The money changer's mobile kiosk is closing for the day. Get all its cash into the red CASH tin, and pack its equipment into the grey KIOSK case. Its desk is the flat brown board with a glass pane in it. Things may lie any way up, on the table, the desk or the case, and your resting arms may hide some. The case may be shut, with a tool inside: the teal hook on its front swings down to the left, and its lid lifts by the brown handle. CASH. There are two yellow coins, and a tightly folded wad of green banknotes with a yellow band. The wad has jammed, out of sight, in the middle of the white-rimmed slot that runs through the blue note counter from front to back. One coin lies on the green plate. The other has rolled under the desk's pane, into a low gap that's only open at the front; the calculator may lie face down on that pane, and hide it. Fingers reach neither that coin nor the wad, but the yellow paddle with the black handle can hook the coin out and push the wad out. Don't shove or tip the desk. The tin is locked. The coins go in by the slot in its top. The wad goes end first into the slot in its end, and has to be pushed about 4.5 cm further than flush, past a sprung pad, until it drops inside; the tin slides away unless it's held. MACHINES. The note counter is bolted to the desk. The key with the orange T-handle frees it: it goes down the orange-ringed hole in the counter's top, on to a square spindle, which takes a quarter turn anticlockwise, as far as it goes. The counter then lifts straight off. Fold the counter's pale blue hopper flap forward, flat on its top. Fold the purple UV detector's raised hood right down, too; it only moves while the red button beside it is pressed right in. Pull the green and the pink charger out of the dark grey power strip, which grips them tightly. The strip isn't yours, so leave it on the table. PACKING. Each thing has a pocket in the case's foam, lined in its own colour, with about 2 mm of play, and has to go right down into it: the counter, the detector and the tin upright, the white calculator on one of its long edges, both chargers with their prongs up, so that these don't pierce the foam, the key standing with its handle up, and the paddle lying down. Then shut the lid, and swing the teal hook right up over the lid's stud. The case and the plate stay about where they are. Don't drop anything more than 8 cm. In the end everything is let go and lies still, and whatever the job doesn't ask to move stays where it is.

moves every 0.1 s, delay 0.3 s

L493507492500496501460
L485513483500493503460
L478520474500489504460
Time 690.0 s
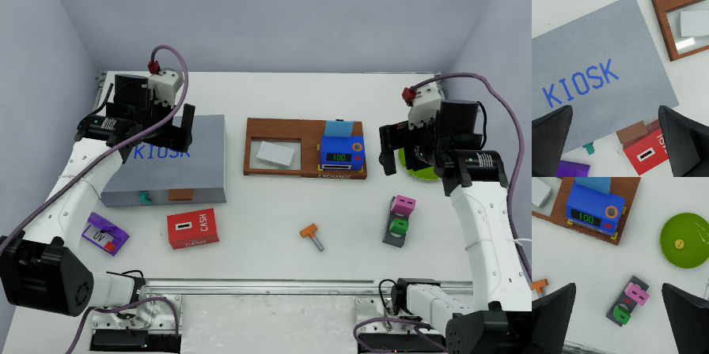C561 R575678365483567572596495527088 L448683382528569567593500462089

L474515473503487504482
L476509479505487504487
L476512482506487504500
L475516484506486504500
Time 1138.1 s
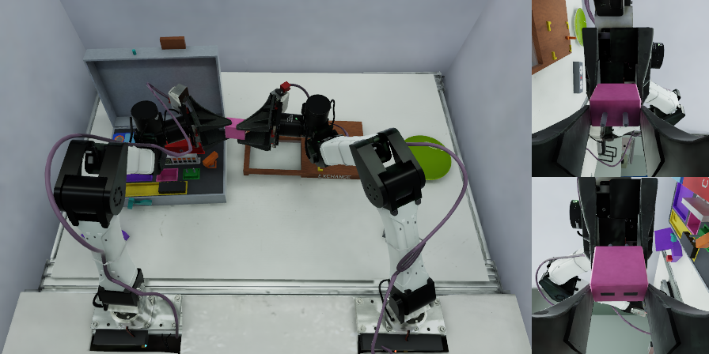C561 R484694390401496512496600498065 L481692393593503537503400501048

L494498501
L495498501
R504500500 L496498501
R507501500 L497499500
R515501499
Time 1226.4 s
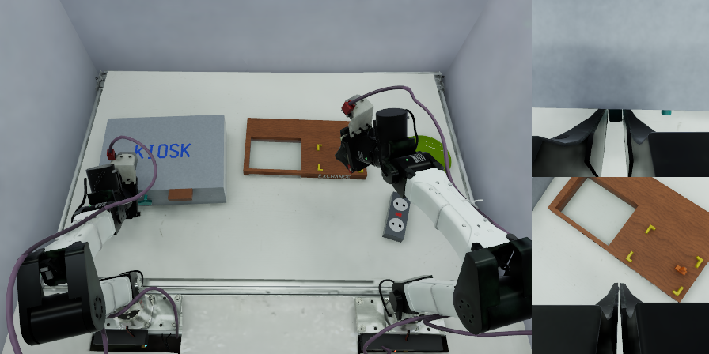C561 R545697376451559565583508555000 L412733360493576564600508501014

L500500499500500500495
L501496499500500500506
L503493500
L505489500
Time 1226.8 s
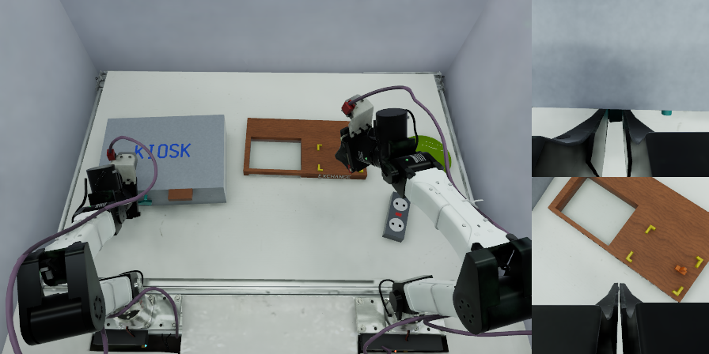C561 R545697376451559565583508555000 L412733360493576565600508502014

L507486500
L509484500
L511483500
L513483500499500497500
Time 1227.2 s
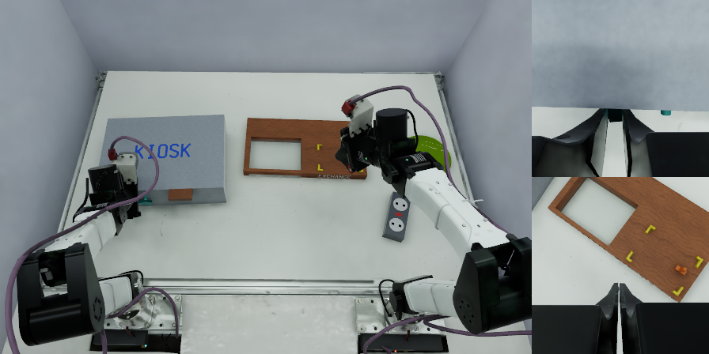C561 R545697376451559565583508555000 L413733360491576565599511502014

L515484500499500496500
L518485501499500495500
L520486501500500494506
L522487501500500493500
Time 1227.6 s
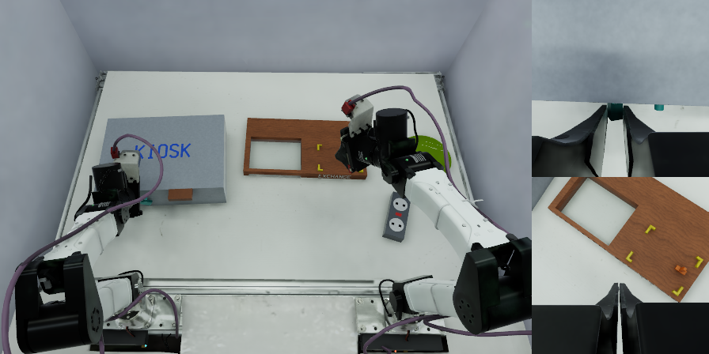C561 R545697376451559565583508555000 L414730360488575565599514502016

L525488501500500492500
L527490502500500492500
L528492502499501491500
L530494502500502490500
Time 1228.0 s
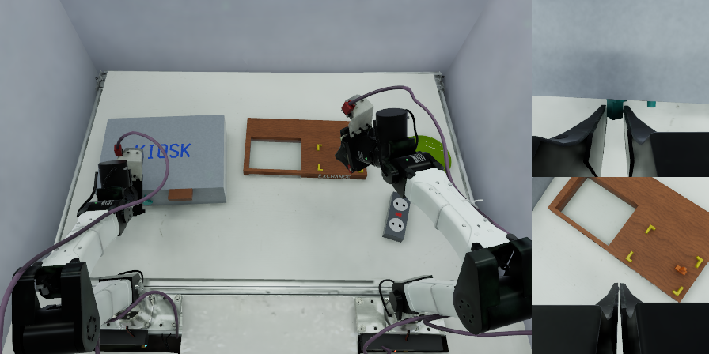C561 R545697376451559565583508555000 L415727360485575565599517503017

L533496502500502488500
L531497502500503488500
L529498502500503487500
L528499501499504486500
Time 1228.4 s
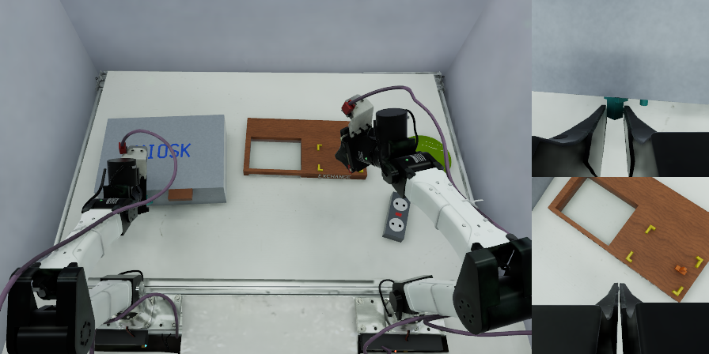C561 R545697376451559565583508555000 L417726360481574564598521506017

L527500501499505486500
L527500502499505486516
L527500501499505486516
L525500501499506487513
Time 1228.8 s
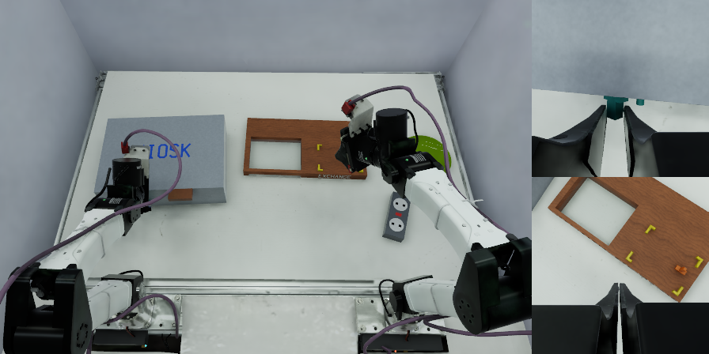C561 R545697376451559565583508555000 L418725360479574564598521507017

L516499500499504492500
L507498501499503496500
L501497501
L495490496
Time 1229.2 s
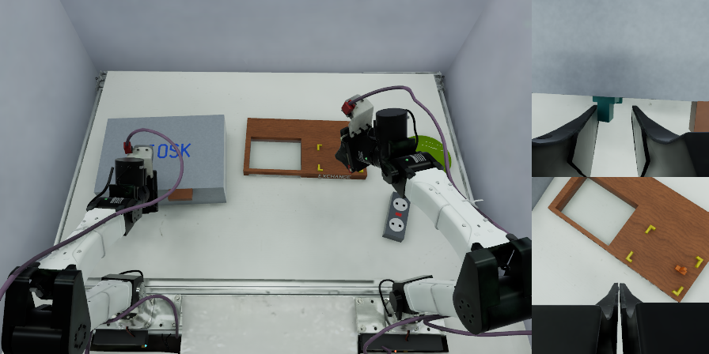C561 R545697376451559565583508555000 L424726360491576564600509503033

L494483490
L493477485
L492475482
L491484487
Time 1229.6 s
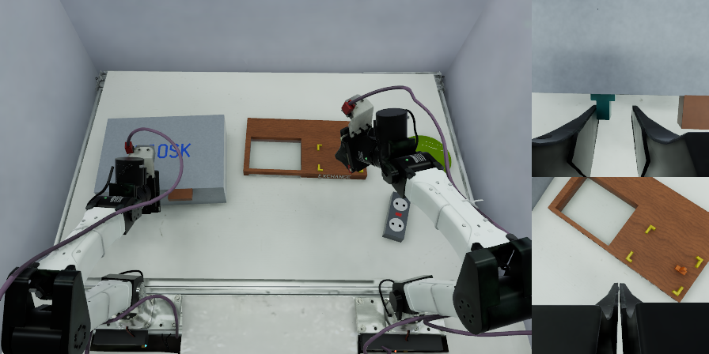C561 R545697376451559565583508555000 L426725359494577563600507502033

L489495490498498504500
L489503493497498505500
L489503496498498505500
L489502499499498505500
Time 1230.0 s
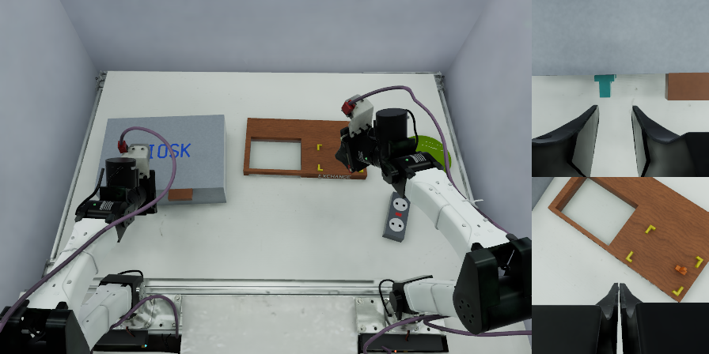C561 R545697376451559565583508555000 L426717356497575566600504500033

L489501500500498505500
L490501500500498505500
L492500501500498504500
L494500501500498503500
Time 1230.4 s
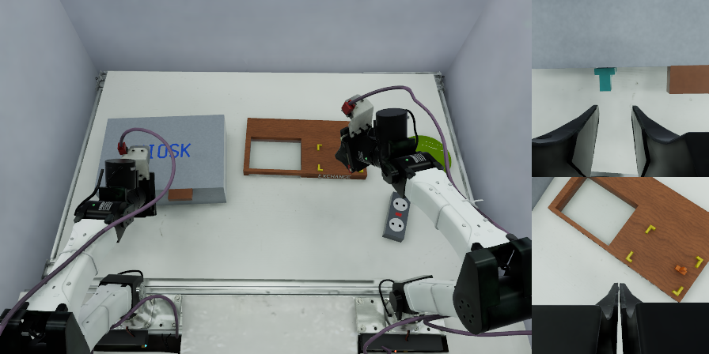C561 R545697376451559565583508555000 L426718354497576564600504500033

L495500501
L497499501
hold
hold
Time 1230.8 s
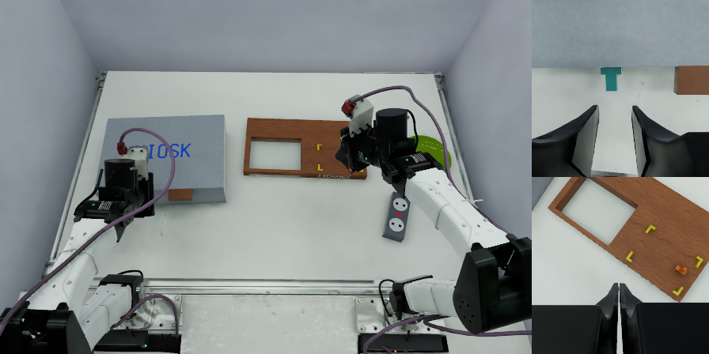C561 R545697376451559565583508555000 L424719354494577564600507501033

hold
hold
hold
hold
